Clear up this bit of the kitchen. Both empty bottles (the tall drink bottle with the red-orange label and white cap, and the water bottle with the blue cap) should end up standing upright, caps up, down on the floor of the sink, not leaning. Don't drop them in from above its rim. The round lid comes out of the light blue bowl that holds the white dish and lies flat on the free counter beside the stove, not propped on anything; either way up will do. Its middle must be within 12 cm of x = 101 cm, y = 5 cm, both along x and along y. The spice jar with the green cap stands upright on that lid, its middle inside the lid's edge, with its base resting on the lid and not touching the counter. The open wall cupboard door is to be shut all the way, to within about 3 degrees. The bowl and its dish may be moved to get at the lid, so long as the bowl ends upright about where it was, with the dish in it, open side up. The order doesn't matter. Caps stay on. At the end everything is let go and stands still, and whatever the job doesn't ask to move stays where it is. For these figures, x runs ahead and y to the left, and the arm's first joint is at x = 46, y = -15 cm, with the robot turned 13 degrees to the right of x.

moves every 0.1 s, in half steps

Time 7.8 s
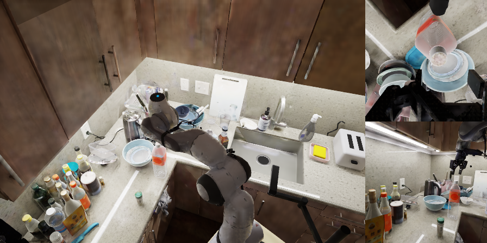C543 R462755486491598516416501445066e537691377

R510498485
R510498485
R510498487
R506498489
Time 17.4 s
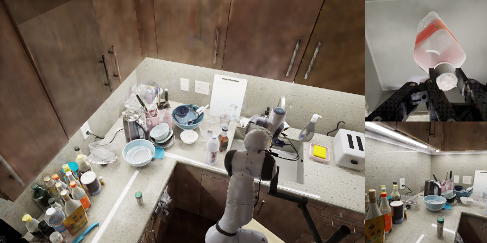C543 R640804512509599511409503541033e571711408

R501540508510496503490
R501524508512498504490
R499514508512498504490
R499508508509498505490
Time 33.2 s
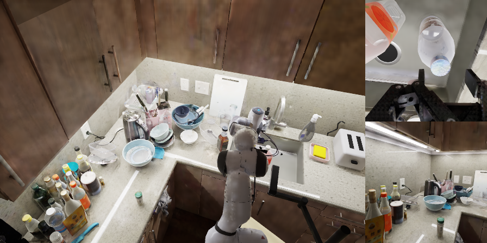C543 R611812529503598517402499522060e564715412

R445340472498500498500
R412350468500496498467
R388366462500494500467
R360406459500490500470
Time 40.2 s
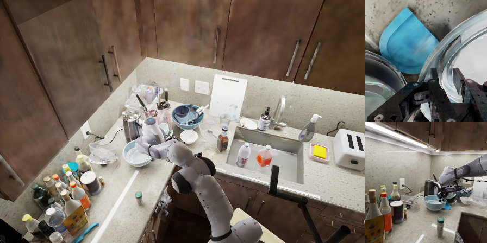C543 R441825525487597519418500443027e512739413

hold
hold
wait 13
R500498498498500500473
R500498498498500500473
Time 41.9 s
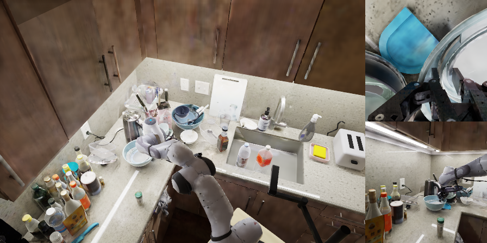C543 R441825525487597519418500443020e512739413

R500498498498500498475
R502498498498498498485
R502498498498498498488
R500500498500498498488
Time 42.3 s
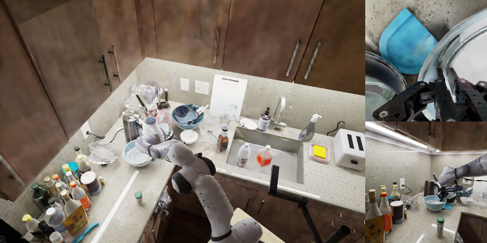C543 R441825524487598518418500443013e512739413

R500500500500498500488
hold
hold
hold
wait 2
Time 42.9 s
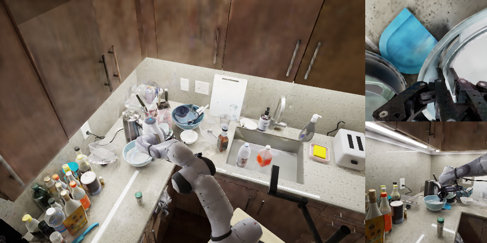C543 R441825524487598518418500443013e512739413

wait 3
R500480500
R500456500
R500418500
R500388498
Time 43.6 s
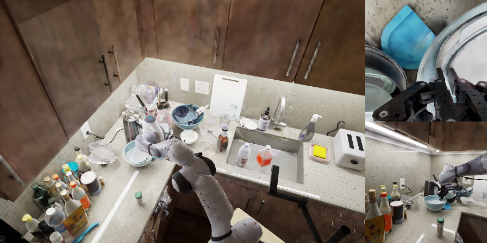C543 R441819525487597518419500442013e513737413

R494374471500498500490
R485372445500494502490
R470412397500488502490
R460454353497482504490
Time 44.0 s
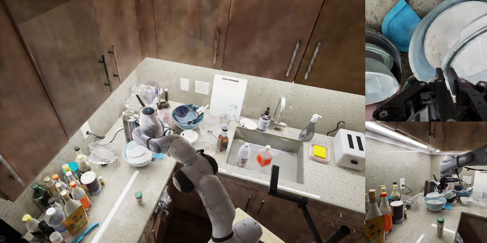C543 R436802519483597518421498439013e514728409

R454490320497478504490
R456506306499476504490
R463510303499476506490
R470508304501476506490
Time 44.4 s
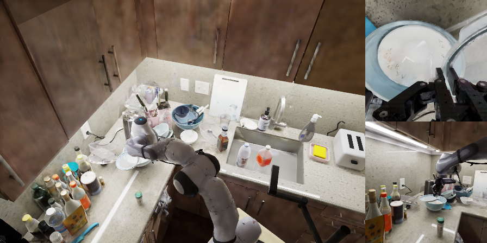C543 R424802494478597514430495428013e515714398

R474504307501478508490
R476500309501478508490
R479504313501478508490
R480508320503480508490
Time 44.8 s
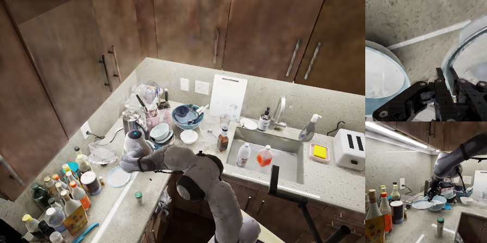C543 R415803467473596510441492420013e517704387

R485518330503482508490
R488528337503484508490
R497538348503484508490
R501546359503486508490
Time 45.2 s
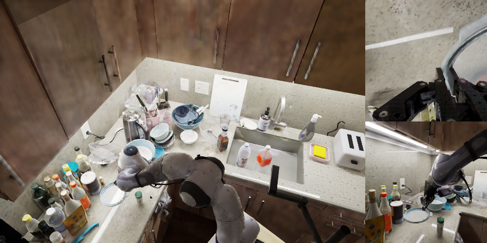C543 R410808443469595507451490414013e518699380

R508554370503488506490
R512558381503490506490
R515562389503492506490
R516564395503494506490
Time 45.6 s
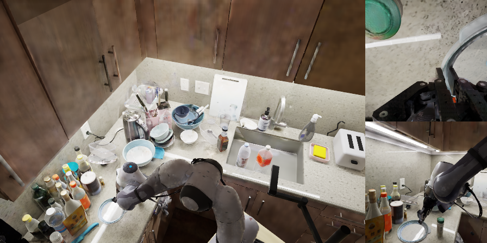C543 R408817426467594504457489410013e518698377

R516564397501494506490
R514566399501496506490
R511566409501496506490
R508570416501498506490
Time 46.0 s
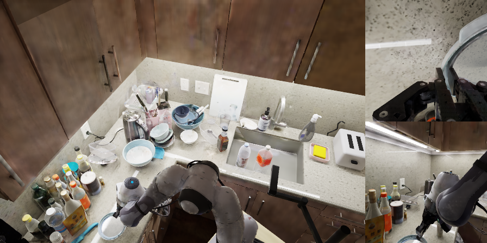C543 R410828408465594502464489407013e515699374

R506562444501502506490
R504554468501504504490
R503540490501508504490
R501530504501508504490
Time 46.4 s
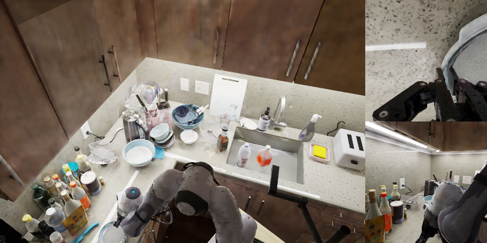C543 R410836401464593501466488407013e511702375

R503518510501508504490
R503510510502508502490
R503504510502508502490
R503502510502508502490
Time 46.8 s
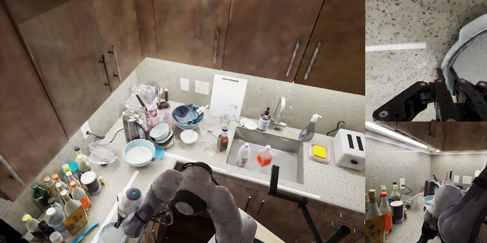C543 R410838401464593501466488407013e510703375

R503502510502508502490
R503502510502508502490
R503502508502506502490
R502502502
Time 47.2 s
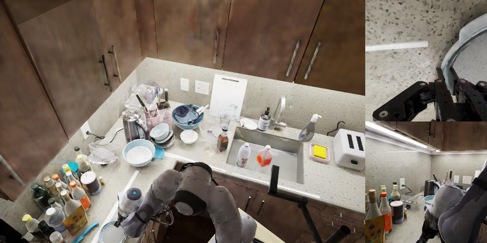C543 R410838402463593503464488408013e510703375

hold
hold
hold
hold
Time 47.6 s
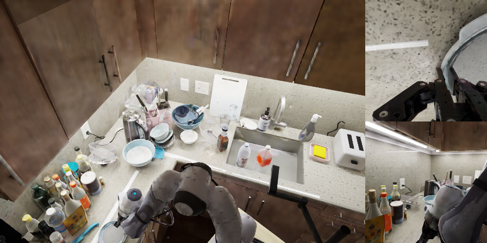C543 R410838402463593503463488408013e510703375

hold
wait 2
R502502500500500500518
R502502500500500500518
R502500500500500500518
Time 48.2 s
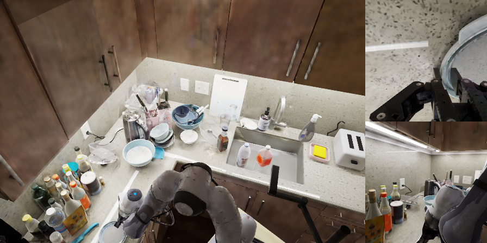C543 R410838402463593503463488408025e510703375

R500498502500500500510
R497496504
R495496503
R495496503
R495496503
R498496502
R498496502
R498496502
R498498502
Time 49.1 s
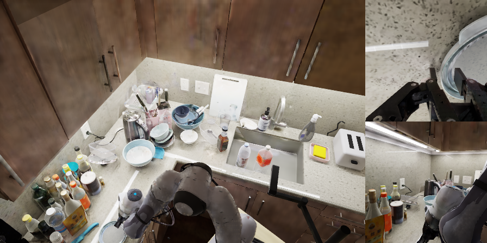C543 R410838402463593503463488408031e510703375

R498476502
R498454500
R500414500
R506382497
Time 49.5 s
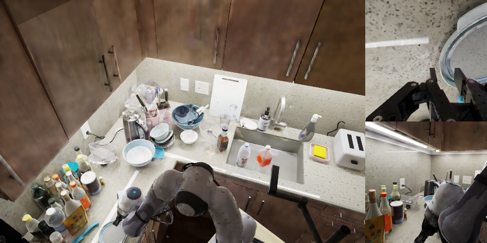C543 R409834403462592504463489408031e511701374

R523352509497504494531
R539336522497508490531
R570352550497518481529
R593374571497524475521
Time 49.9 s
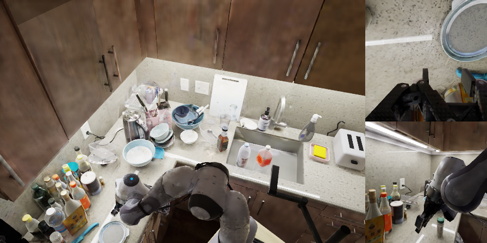C543 R411813407465593505460490409050e523692367

R612410594498528469512
R618438607498532467500
R607470600498526471500
R593492589499520480500
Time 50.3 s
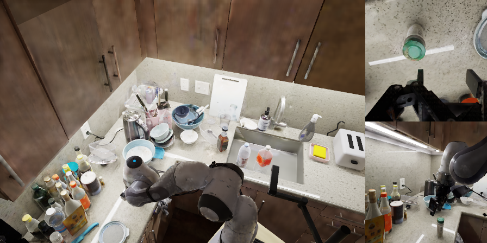C543 R430800426481598510446498416062e533688363

R566508562498512488500
R547516541497508492500
R526514516497502494500
R512514502
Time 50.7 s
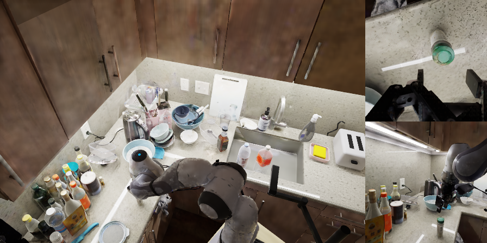C543 R437800433485598511441500419062e535688364

R505512493
R503512492
R503512492
R503512492
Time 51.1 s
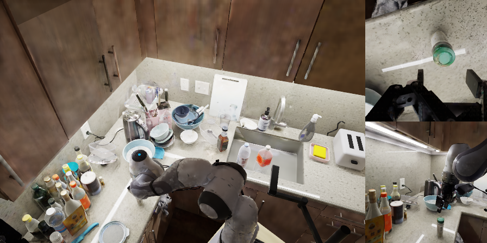C543 R437801433485598511441500419062e534688364

R501510494
R499506496
R499502496
R496500497
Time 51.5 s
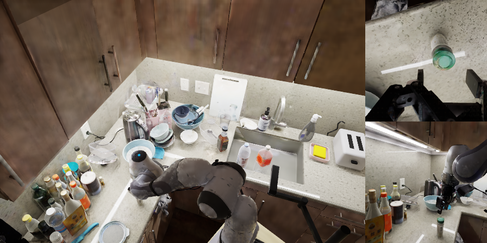C543 R438802433486599510442500418062e534688365

R496498497
hold
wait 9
R498522500
R496544497
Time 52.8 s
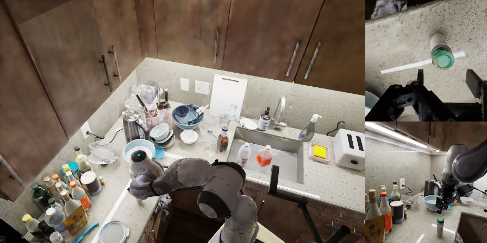C543 R437802433486599510443500418062e534688365

R494568497
R490586499
R490578501
R492562501
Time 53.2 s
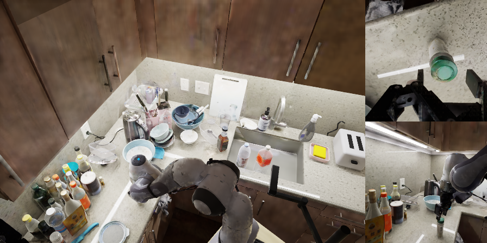C543 R436812432487599508443499418062e529691369

R496540501
R496522501
R498510502506500503490
R498504502506500503490
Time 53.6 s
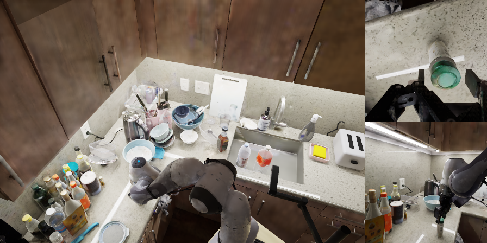C543 R436816432487599508443499418056e527692371

R500504500506500503492
hold
hold
R502504498
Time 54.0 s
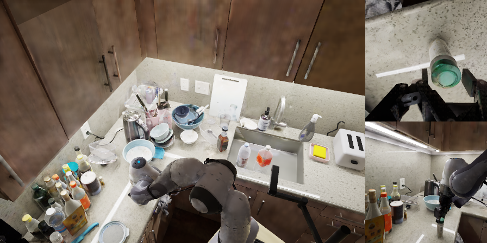C543 R436816433486599509444500417052e527692371

R503504496
R503502496
hold
hold
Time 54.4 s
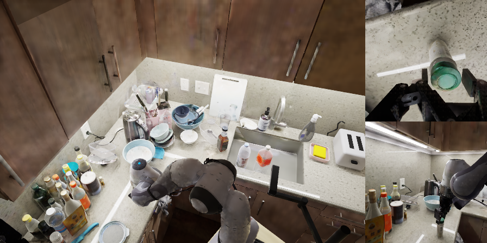C543 R436817432486599510443500418052e527692371

R500496500500502500460
R502496500500502500460
R502496502500500500460
R502496502500500500460
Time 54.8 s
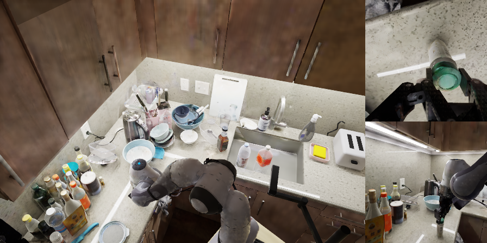C543 R436817432486599510443500418041e527692371

R502496502500500500460
R502496502500500500460
R502496500
hold
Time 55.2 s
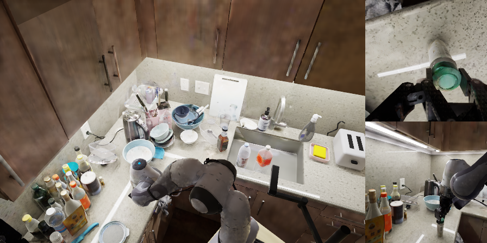C543 R436817432486598510442500418041e527692371

hold
hold
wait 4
R503478494
R505456493
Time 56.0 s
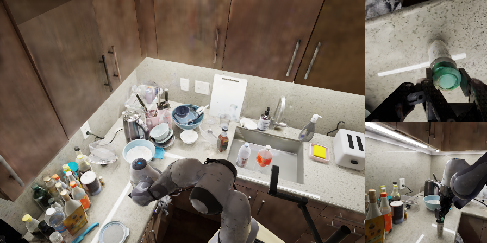C543 R436816432486598510443500418041e528691370

R481444461498490500490
R458440428498480500490
R425456389498468500490
R401474365498462500490
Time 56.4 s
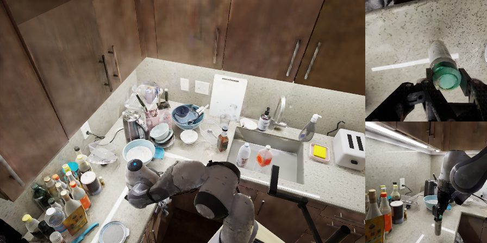C543 R430808422485598510450501413041e530689365

R391488356498458500490
R384496359496458499490
R385500369498458498490
R381504379498458498490
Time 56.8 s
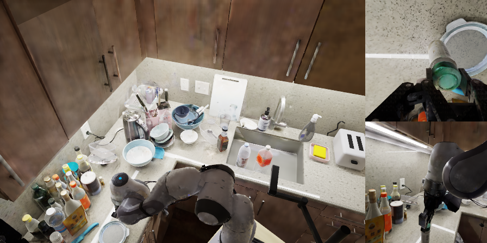C543 R416805399483598506469500405041e527690362

R396524407498464498490
R411542431498470498490
R438556467498482498490
R457562492498490498490
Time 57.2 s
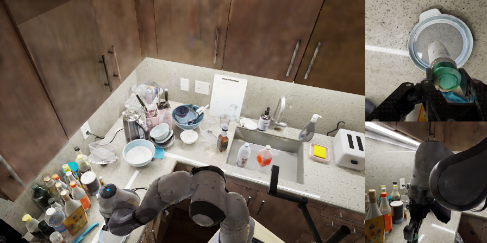C543 R407809386483599504482501402041e521692362

R465552505498494500490
R468540510
R470524510
R472514510
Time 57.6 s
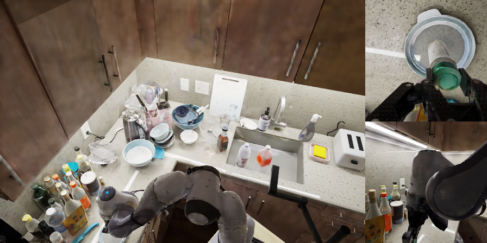C543 R407814386485599503483500401041e518694364

R474508511
R474508511
R474508511
R479510509
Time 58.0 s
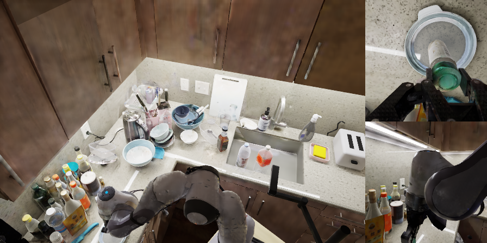C543 R405814387484599503483500401041e517695364

R485508506
R492506503
R496502499
R499498496
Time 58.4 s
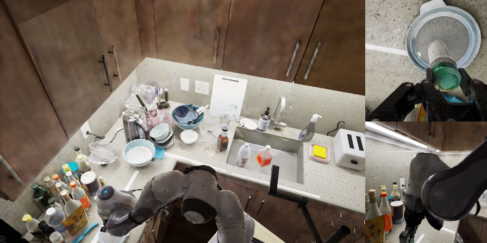C543 R403816388483599503484500401041e515696366

R503498494
R503498496
R504498499
R504498501
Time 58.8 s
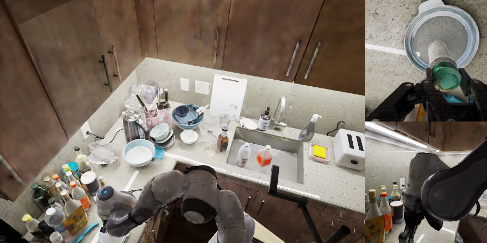C543 R403816387483598502484500401041e515696366

R504498501
R504498501
R504498499
R504498499
R504498499
R504498499
R504498499
R504498499
R504498499
R504498499
R504498499
R504498499500500500524
R504498499500500500524
R504500499500500500524
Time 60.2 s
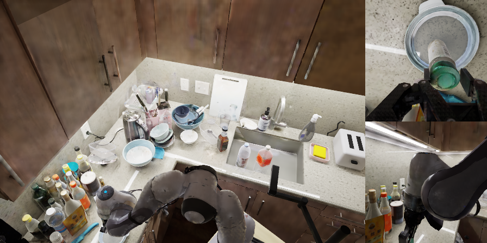C543 R403815388483598502484500401051e515696366

R504500499500500500517
R504502499500500500509
hold
hold
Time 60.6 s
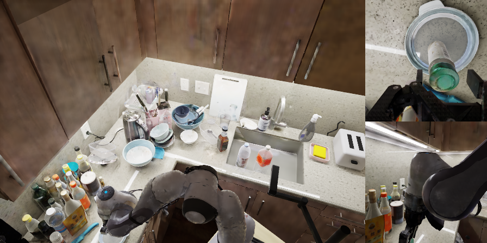C543 R403815387483599503484500401065e516696366

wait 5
R496480501
R496458501
R494430501
R496408499
